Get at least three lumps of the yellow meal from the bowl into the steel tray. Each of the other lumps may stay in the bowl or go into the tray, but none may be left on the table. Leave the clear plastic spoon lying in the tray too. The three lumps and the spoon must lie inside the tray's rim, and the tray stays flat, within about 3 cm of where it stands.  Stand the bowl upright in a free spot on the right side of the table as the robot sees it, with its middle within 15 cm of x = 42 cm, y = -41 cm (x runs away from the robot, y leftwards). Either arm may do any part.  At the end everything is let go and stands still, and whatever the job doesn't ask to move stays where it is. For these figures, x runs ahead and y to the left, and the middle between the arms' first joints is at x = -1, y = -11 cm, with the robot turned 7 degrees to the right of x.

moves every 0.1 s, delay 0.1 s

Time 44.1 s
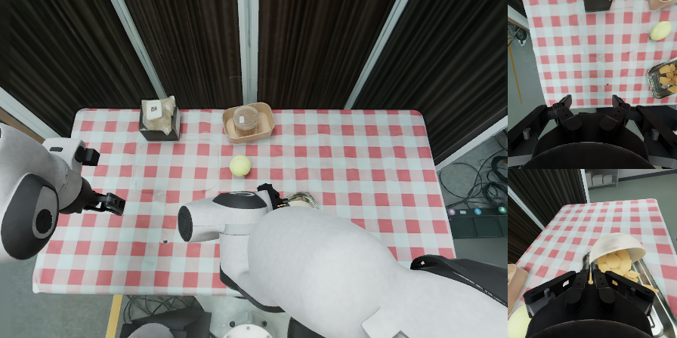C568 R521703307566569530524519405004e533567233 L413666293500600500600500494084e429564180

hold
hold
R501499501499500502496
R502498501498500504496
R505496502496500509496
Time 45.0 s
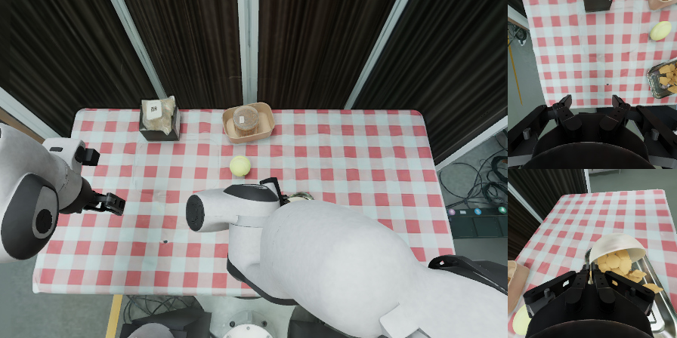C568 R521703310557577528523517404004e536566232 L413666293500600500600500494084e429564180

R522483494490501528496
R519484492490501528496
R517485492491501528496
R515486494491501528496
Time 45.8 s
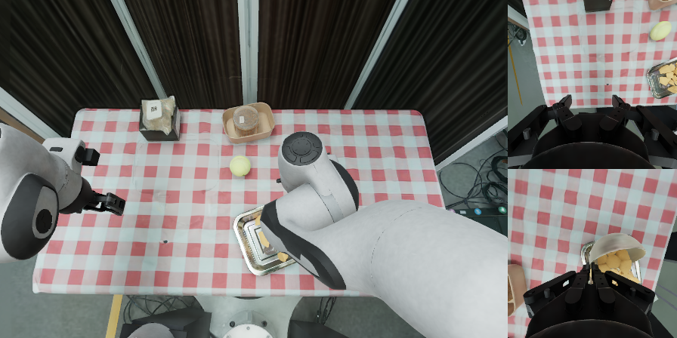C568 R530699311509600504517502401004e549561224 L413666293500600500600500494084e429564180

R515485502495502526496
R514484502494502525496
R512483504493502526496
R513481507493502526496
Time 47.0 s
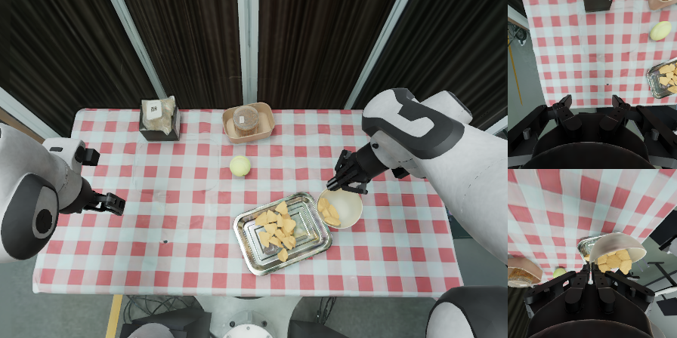C568 R551690316444580479518488403004e561566237 L413666293500600500600500494084e429564180

R540512532497503517496
R530509527499503513496
R529514527500503511496
R529517526501503510496
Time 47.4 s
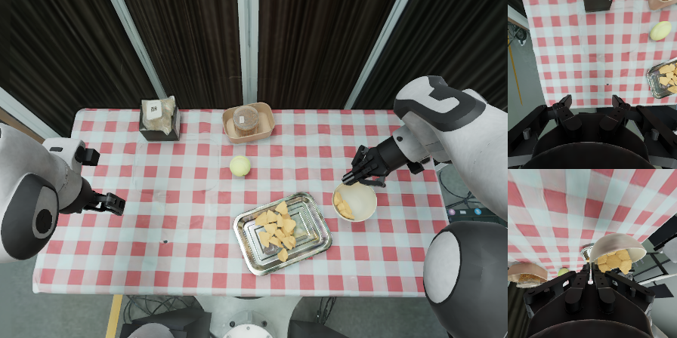C568 R562694320435572475520484403004e567574249 L413666293500600500600500494084e429564180

R529518526501502511496
R523512523501503509496
R521514521502503508496
R517514520503503506496
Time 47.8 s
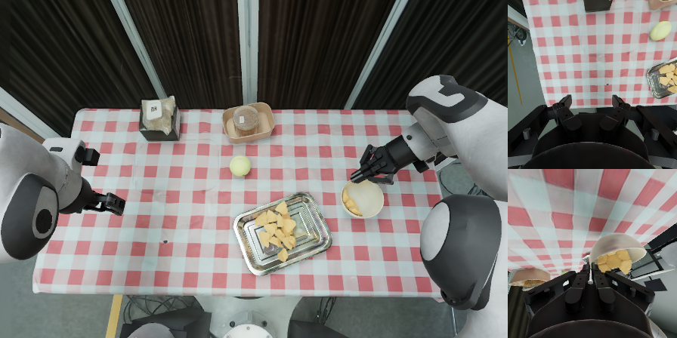C568 R569700324431567473521482404004e573583257 L413666293500600500600500494084e429564180

R514513518503503505496
R512510517504503505496
R509508515504504505496
R507506514504504505496
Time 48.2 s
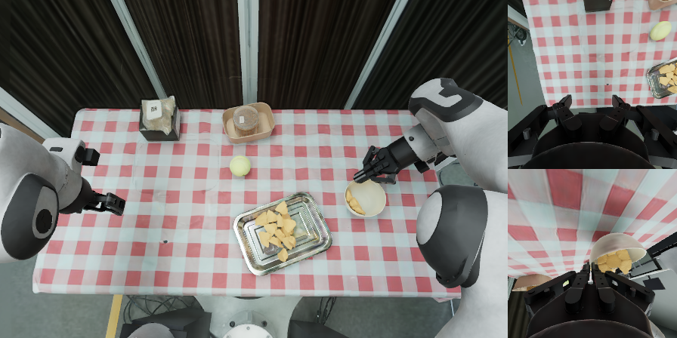C568 R573706326430565472522482404004e575589261 L413666293500600500600500494084e429564180

R505504513504504504496
R504502512504504504496
R503502512504504504496
R503502512504504504496
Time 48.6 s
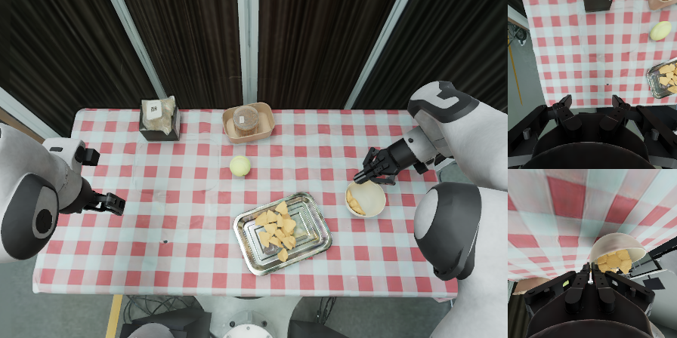C568 R574709326429565471522481404004e576591263 L413666293500600500600500494084e429564180

R503501512505504504496
R502500512505504504496
R502498512505504504496
R502498512505504503496
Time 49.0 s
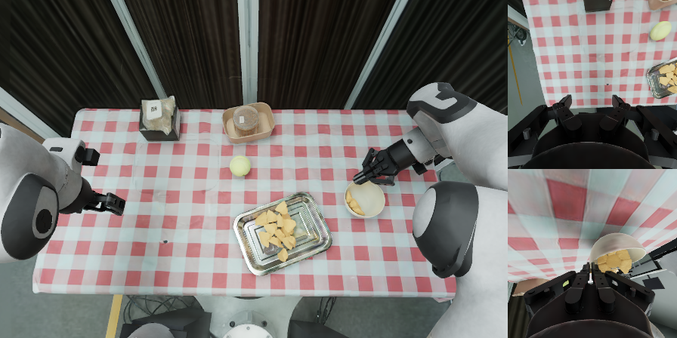C568 R574711326429564471522481404004e577592264 L413666293500600500600500494084e429564180

R502498512505504503496
R502498512505504503496
R502498512505504503496
R503499510504503503496
R503499507503502502496
R502499504
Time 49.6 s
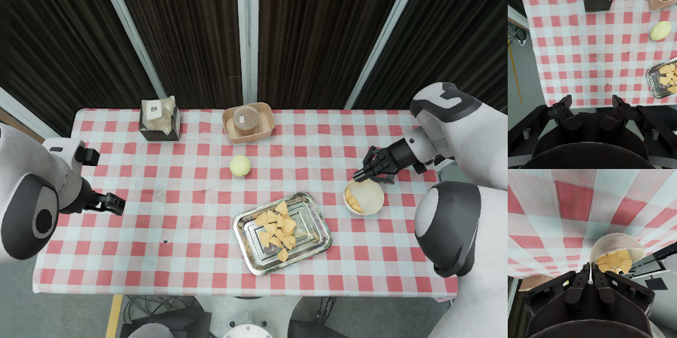C568 R575710329426563476520486403004e578593264 L413666293500600500600500494084e429564180

hold
hold
hold
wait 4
R500501499499500499514
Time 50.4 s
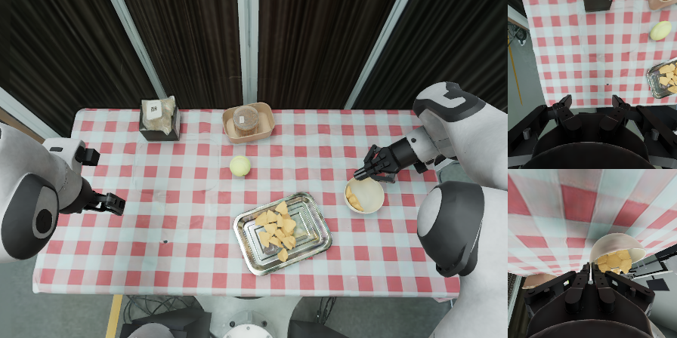C568 R575710330426563477519487403004e578593264 L413666293500600500600500494084e429563180

R500501499499500499509
R500501499499500499524
R500500499499500499514
R500497499499500499514
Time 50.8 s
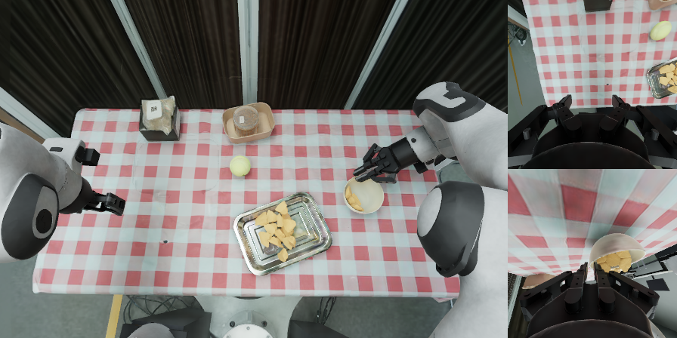C568 R575710330426563477519487403020e578593264 L413666293500600500600500494084e429563180

R500494499
R500483499
R501473499
R504458499
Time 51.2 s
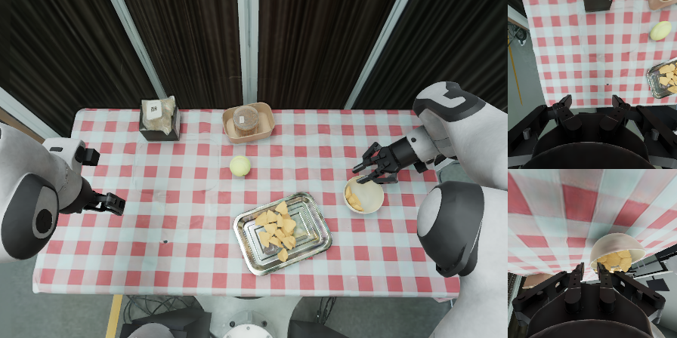C568 R575709330426563477519487403028e578593263 L413666293500600500600500494084e429563180

R508447499
R512442498499500499524
R516443496498500499524
R516451494498499498540
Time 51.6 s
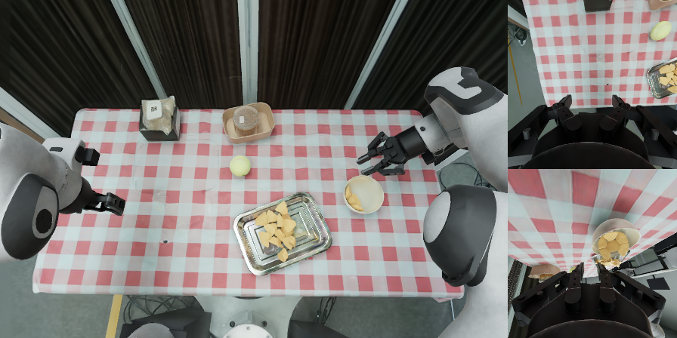C568 R576697333425563478519488402034e578588260 L413666293500600500600500494084e429563180

R516459492497499498535
R513471491497499498533
R511480491497499498521
R509488490497499498509
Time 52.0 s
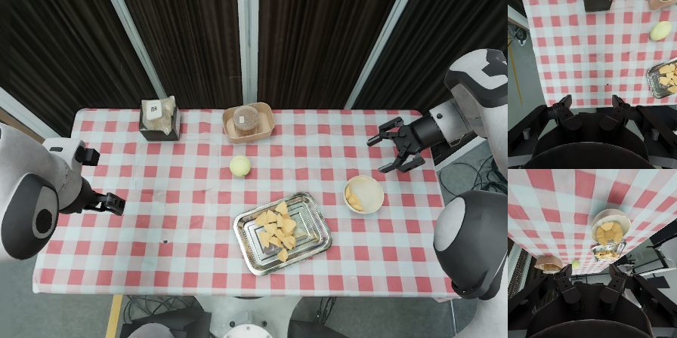C568 R578685334425563479518489402080e578584257 L413666293500600500600500494084e429563180

R508493490497498498500
R507494489497498498500
R507495490497498498500
R507495490497498498500
R507495490497498498500
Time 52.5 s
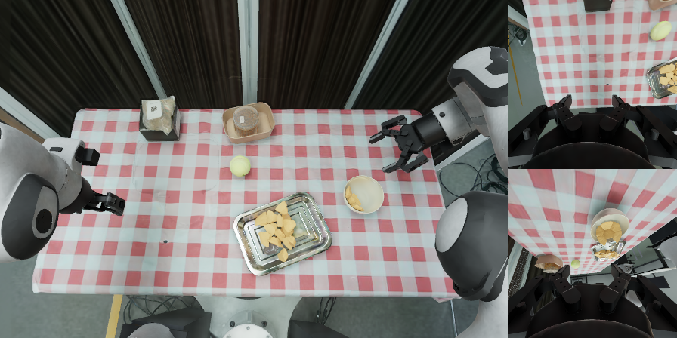C568 R579684333425563479518488402085e578584256 L413666293500600500600500494084e429563180

R505494492
R503495495
R501496497
R500498499
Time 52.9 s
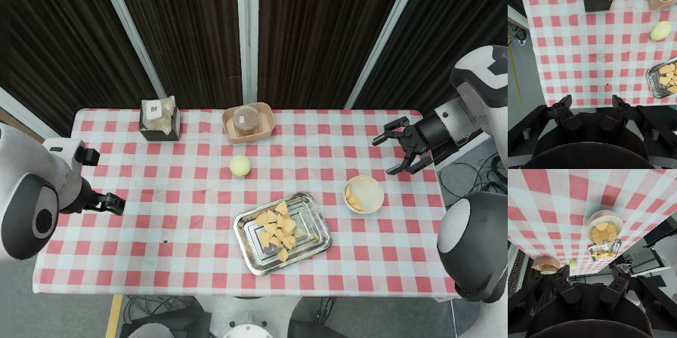C568 R581683332427564476519486403085e578584256 L413666293500600500600500494084e429563180

hold
R498501499
R498502499
R498502499
R498502499
R498502499
R499502499
hold
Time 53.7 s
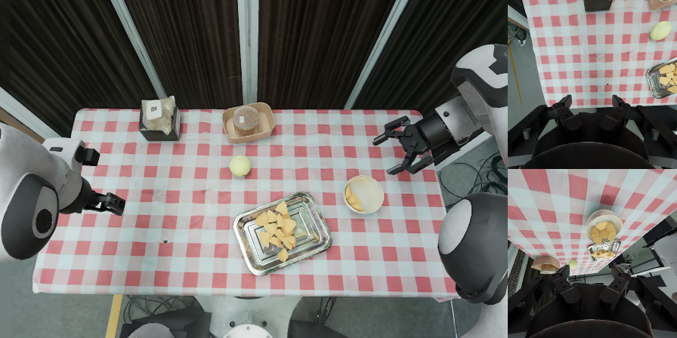C568 R581683331427563476520486403085e578583256 L413666293500600500600500494084e429563180

hold
hold
hold
hold
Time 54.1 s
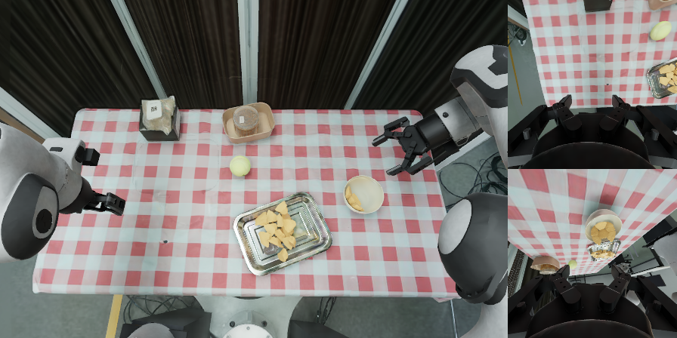C568 R580683331427563476520486403085e578583256 L413666293500600500600500494084e429563180

hold
hold
hold
hold
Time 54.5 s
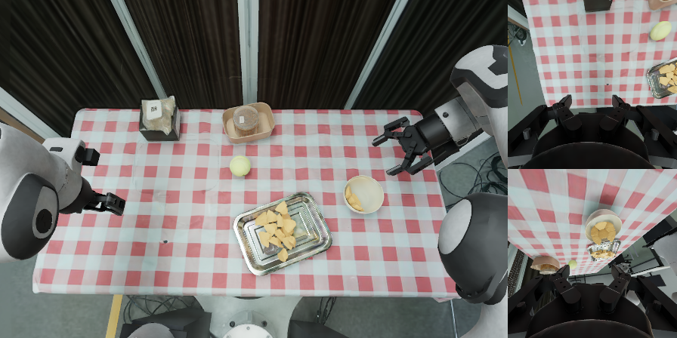C568 R580683331427563476520486403085e578583256 L413666293500600500600500494084e429563180

hold
hold
hold
hold
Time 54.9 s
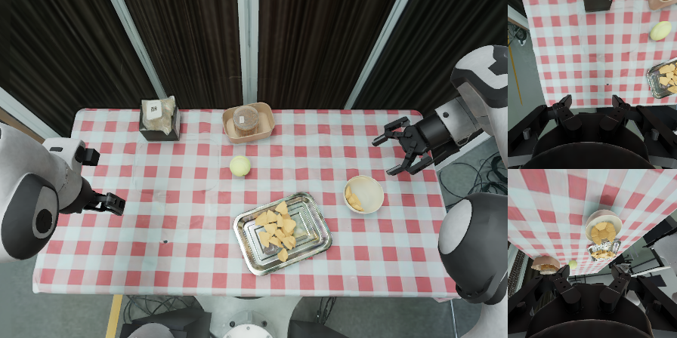C568 R581683331427564476519486403085e578583256 L413666293500600500600500494084e429563180

done
